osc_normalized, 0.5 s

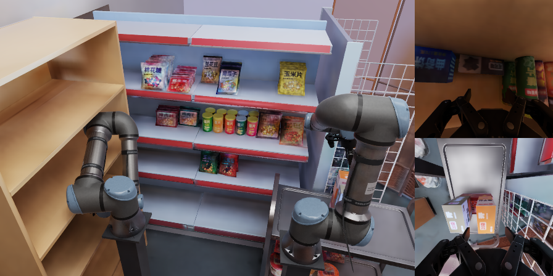R 460 -615 348, -3 -28 -96, 100 -9 0, 87. L 161 810 122, -25 92 -30, -96 -28 -6, 88. Camera -843 -132 1272, 83 14 -54, 17 -99 0

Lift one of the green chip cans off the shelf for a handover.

[0.000, 0.000, 0.000, 0.000, 0.000, 0.000, -1.00, -0.195, 0.007, 0.026, -0.023, 0.039, 0.088, -0.99]
